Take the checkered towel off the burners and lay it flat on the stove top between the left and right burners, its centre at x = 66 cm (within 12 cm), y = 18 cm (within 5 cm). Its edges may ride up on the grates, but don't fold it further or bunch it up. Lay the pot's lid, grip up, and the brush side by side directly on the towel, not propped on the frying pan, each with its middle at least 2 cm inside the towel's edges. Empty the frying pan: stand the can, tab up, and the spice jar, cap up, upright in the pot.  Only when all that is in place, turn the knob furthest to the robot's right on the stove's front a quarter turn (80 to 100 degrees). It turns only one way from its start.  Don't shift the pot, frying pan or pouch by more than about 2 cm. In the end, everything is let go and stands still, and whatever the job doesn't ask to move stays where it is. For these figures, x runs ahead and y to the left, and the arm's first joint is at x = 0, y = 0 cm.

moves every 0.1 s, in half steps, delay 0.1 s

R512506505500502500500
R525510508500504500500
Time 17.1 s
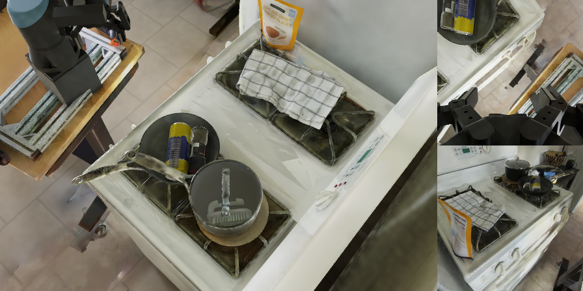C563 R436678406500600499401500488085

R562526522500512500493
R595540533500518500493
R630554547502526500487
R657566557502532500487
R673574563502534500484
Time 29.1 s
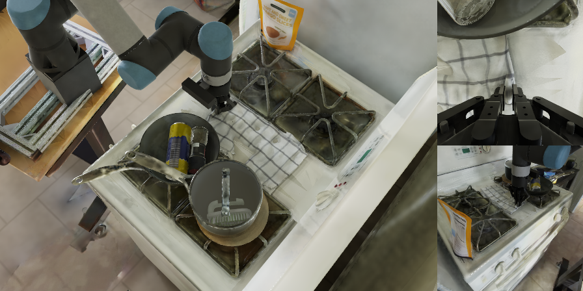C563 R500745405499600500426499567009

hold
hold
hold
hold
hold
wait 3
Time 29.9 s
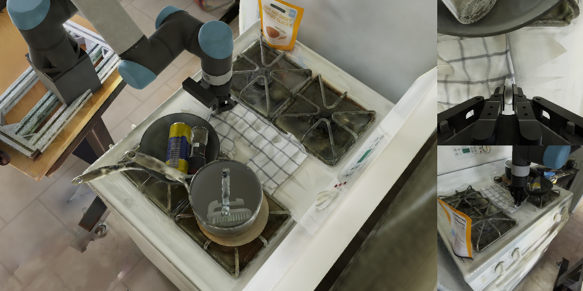C563 R500744405500600500426500567009

hold
R498502502500500500521
R498502502500500500521
R498502500500500500521
R498502500500500500521
R498502500500500500518
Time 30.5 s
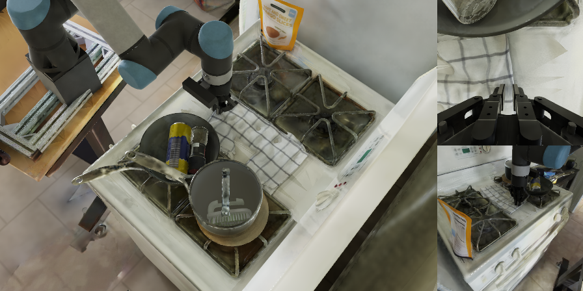C563 R500744405500600500426500567019

hold
hold
hold
hold
hold
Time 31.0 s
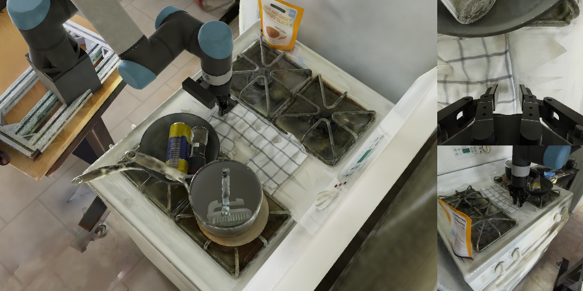C563 R500745405500600500426500567030

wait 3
R500486500
R500472500
R502436498
R505402492500496500500
R513366473500486500506
R521340454500476498506
R527324430500466498511
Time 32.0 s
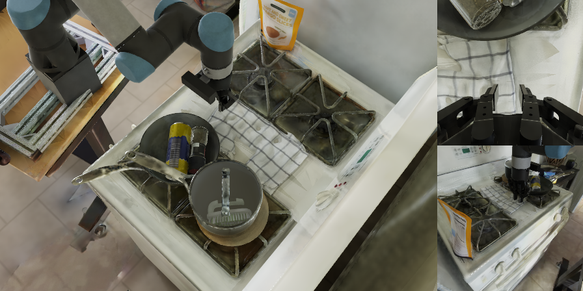C563 R500735404499600500425499566030

R530314413500460498511
R529322386498454498511
R525334364498450498508
R519360339498448498506
R513384320500448500500
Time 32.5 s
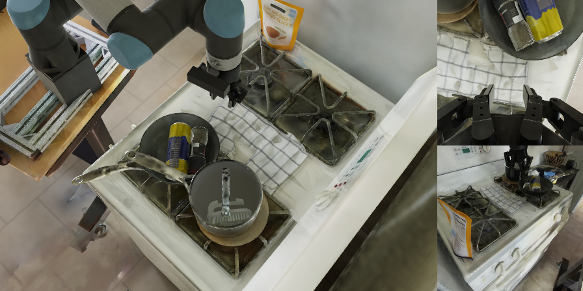C563 R504711390500600500413500549042

R505410306500448500500
R499430297500450500500
R496444293500450500500
R494452290500452500500
R494460309500456500500
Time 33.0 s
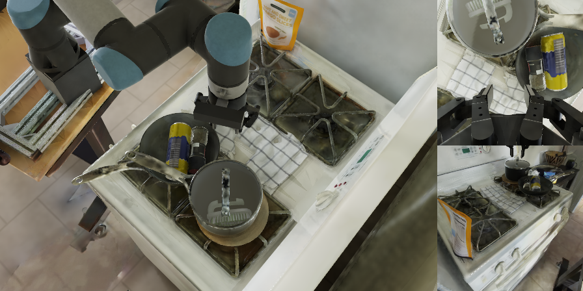C563 R506697361500600500403500524044

R495466325500460500500
R495474363500470500500
R496480395500476500500
R496486433500484500500
R498492462500490500500
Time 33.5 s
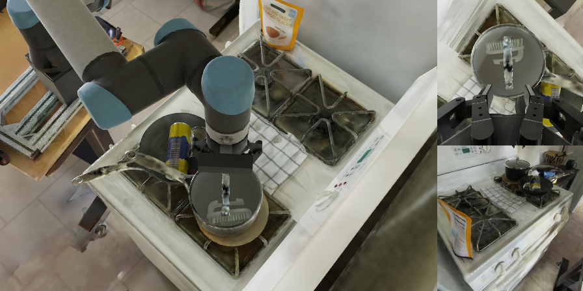C563 R505693337500600500400500505044

R500494480
R501496490
R500498496
hold
hold
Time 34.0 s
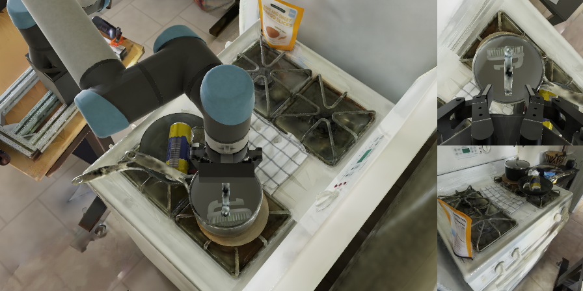C563 R505692333500600500400500502044

hold
R500512498
R503524494
R503552490
R503578488
R503590490
R501596492
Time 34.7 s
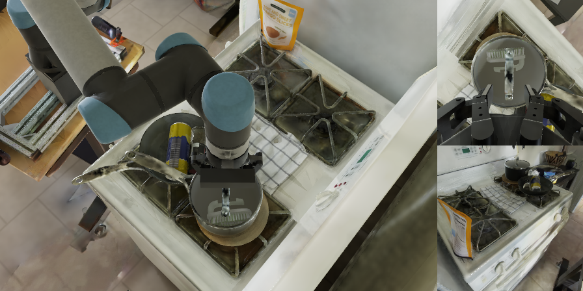C563 R505697332500600500400500501044

R500586496
R500572498
R500552500
R500534502
R498520502500498500460
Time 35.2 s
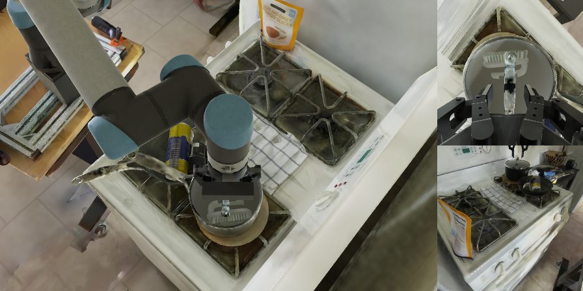C563 R505708331500600500400500501044

R498512502500498500460
R498508502500498500460
R500506502
R500504502500500500464
R500502502500500500478
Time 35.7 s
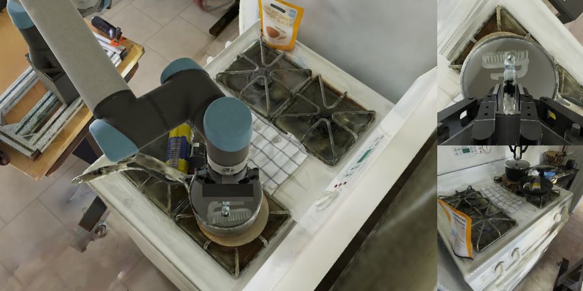C563 R505710331500600500400500501018

R500502502500500500485
R500500502500500500485
R500500502500500500485
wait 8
R500486502
R500472502
R505446507
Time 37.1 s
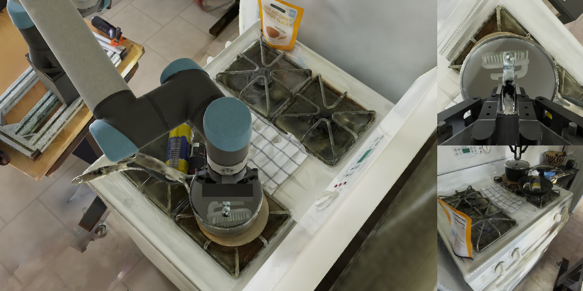C563 R505710331500600500400500501014

R509420511
R532422539
R554432567
R583454602
R604470631
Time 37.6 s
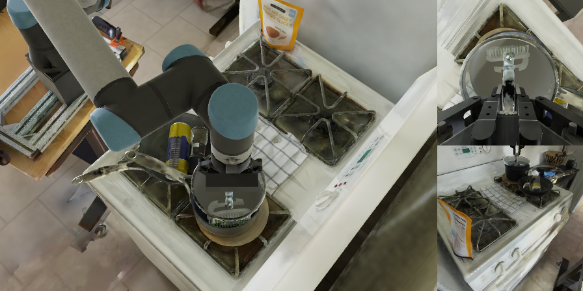C563 R508703335499600501400499501014

R618482650
R625488661
R623502660
R620512656
R598552628
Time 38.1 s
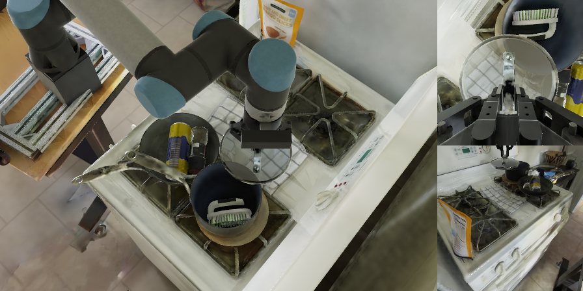C563 R524702357500600501400500501014

R577588600
R552630565
R530658539
R518658522
R509648511
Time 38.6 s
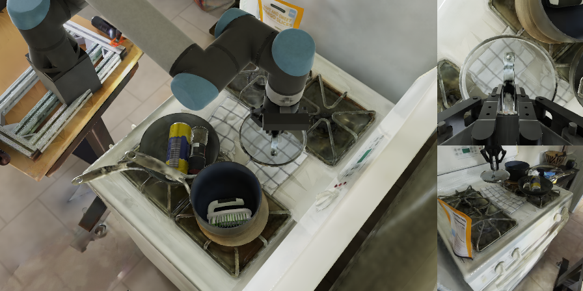C563 R535716370500600500400500501014

R505622507
R504598504
R504574502
R504558502
R504538502
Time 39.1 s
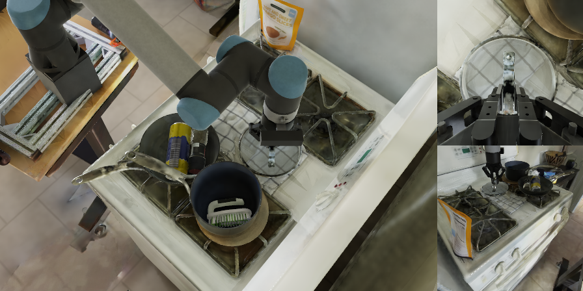C563 R535734371500600500400500501014

R504522502
R504512502500500500525
R504504502500500500525
R504500500500500500525
R504498500500500500525
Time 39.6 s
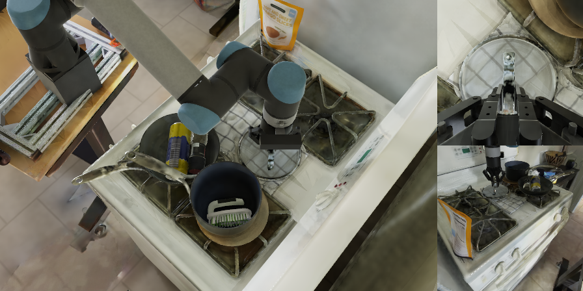C563 R535738372500600500400500501016

R502498500500500500523
R502498500500500500509
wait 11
R500484500
R500470500
R498438498500492500500
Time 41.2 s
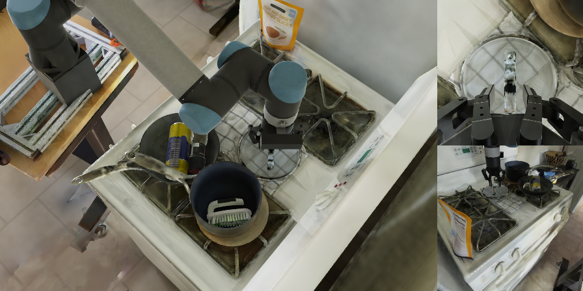C563 R536738372500600500400500501040

R497408494500482500500
R491378487500454498491
R486358481500430498491
R473356465500406498487
R462362452498388498487
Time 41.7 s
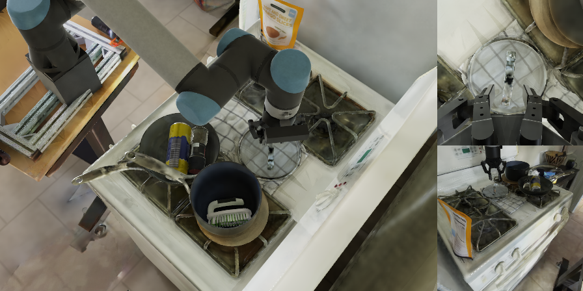C563 R535726371499600501401499485038

R445386428498378498490
R432408411498372498494
R418438390500370498500
R408460375500370500500
R400478366500370500500
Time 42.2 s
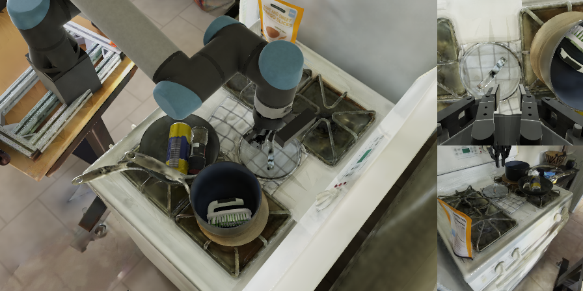C563 R527711360500600501429500430026

R397490360498370498500
R404502370498380498500
R413512383498392498500
R430516409498416500500
R446520431500436500500
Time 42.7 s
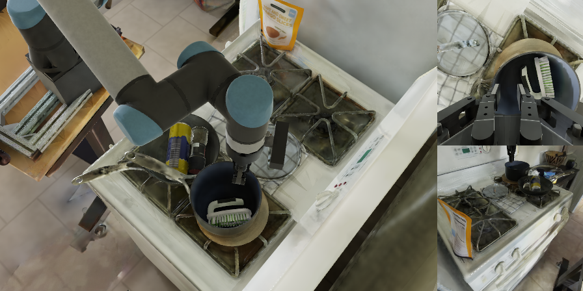C563 R513710341500600500486500401025

R466516457500458500500
R478512474500476500500
R487508485500488500500
R493506493
R496504496
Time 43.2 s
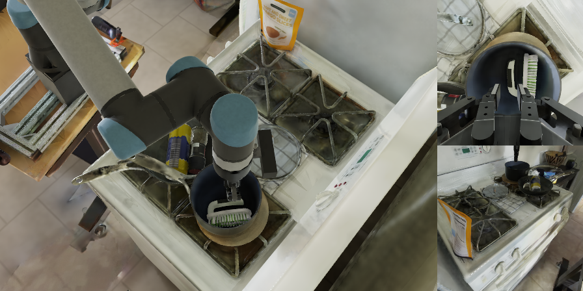C563 R508712334500600500508500400025

R498504498
R498504500
hold
hold
hold
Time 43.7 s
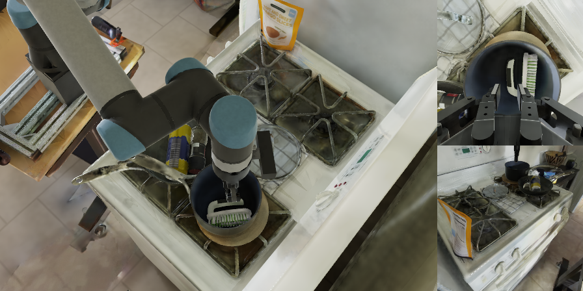C563 R507712334500600500508500400025

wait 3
R500510500
R500522500
R498552500500496500500
R496578502
R496594502
R496602502
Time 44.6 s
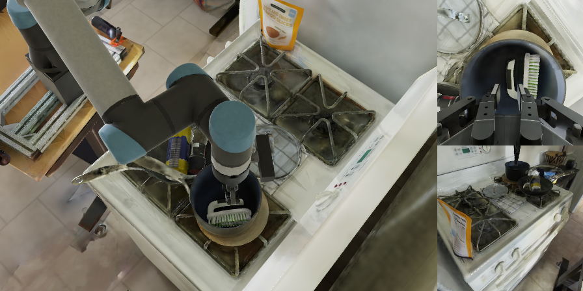C563 R507717334500600500509500400025

R498590500
R498578500
R500564500
R500556500
R500546500
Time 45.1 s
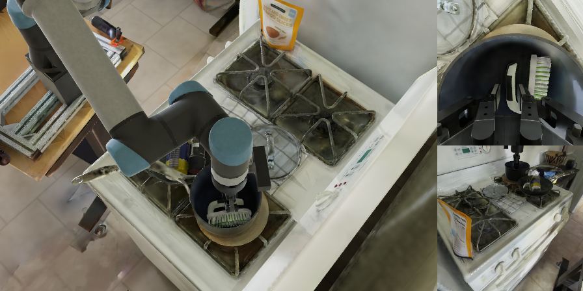C563 R507730334500600500510500400025

R500540500
R500528500
R500518500
R500510500500498500475
R500506500500498500475
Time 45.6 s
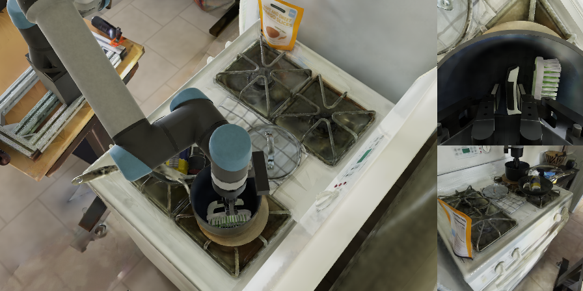C563 R507735334500600500510500400025

R500504500500498500475
hold
R500500500500500500483
R500500500500500500488
R500500500500500500489
